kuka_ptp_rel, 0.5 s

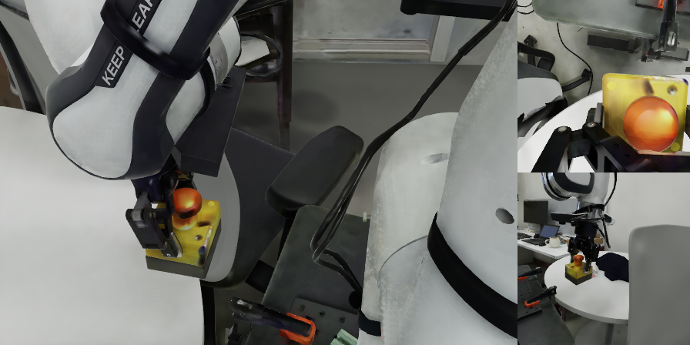R joints 16 -11 -43 -160 -23 139 -16, 151 285 172, 2 -23 -97, -99 -15 1, 75. Camera -264 48 795, 63 22 -75, 33 -95 0

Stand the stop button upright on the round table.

PTP_REL {A1 1.52, A2 11.15, A3 5.16, A4 7.06, A5 13.37, A6 2.03, A7 -5.37}
GRIP(35.0)
